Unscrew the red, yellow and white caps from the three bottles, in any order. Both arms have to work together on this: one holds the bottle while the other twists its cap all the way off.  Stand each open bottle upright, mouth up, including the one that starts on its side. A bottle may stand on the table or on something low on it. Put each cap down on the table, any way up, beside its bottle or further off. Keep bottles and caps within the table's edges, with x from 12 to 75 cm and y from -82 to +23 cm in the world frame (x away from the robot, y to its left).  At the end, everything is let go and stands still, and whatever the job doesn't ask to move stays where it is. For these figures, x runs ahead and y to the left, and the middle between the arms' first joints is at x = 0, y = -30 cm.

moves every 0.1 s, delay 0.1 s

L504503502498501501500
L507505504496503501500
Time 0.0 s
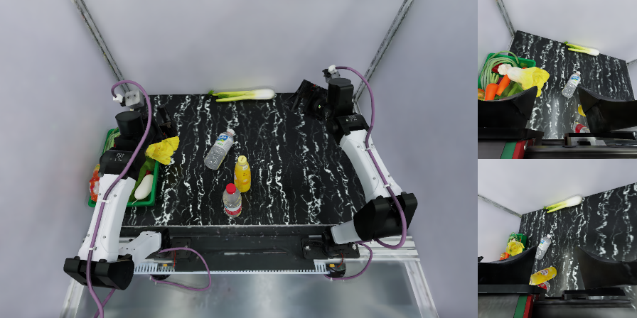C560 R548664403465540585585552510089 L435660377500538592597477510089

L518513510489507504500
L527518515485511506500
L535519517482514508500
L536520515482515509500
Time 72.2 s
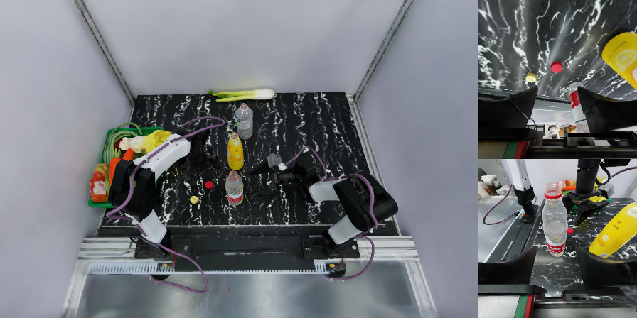C560 R505706344400504494494504600088 L465723359503600509591493541087

R503494500 L501502500
R501496501 L501502500
R501496501 L501502500
R501495502 L501502500
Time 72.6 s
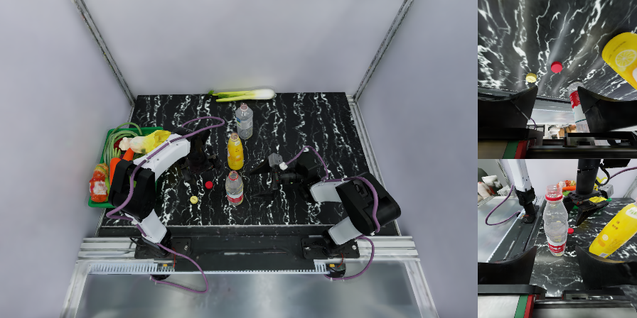C560 R505706344400505494494505600088 L465723359503600509591493541087

R501495502
R500495502
R499495502
R499495502
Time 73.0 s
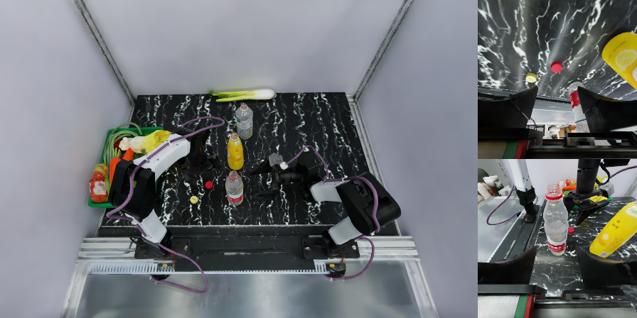C560 R506706344400505493493505600088 L465723359503600509591493541087

R499496501
hold
hold
hold
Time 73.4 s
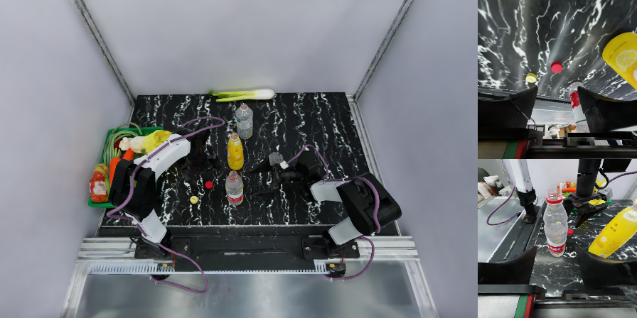C560 R506704344400504493493504600088 L465723359503600509591494541087

hold
hold
hold
hold
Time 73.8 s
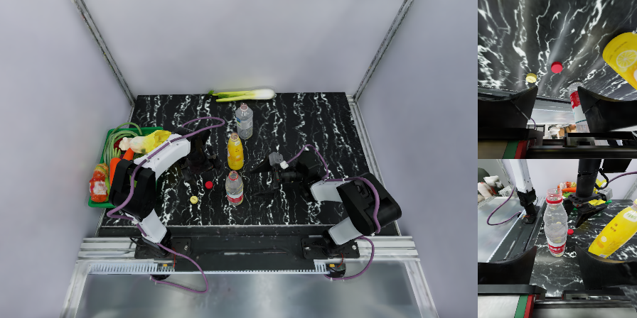C560 R506704344400504493493504600088 L465723359503600509591494541087

hold
hold
hold
hold
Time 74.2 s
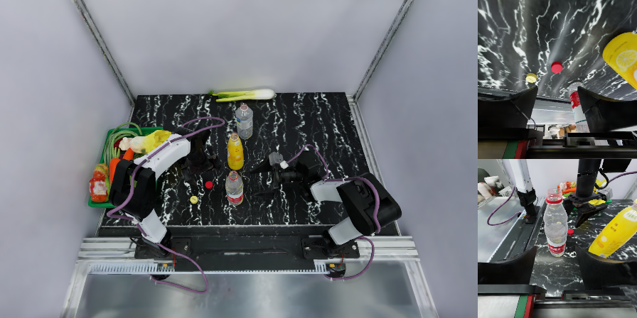C560 R506704344400504493493504600088 L465723359503600509591494541087

hold
hold
hold
hold
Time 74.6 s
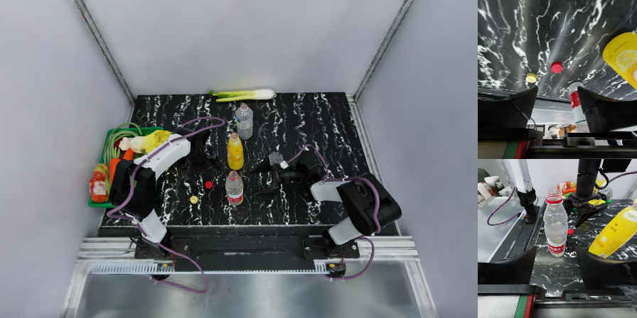C560 R506704344400504493493504600088 L465723359503600509591494541087

done
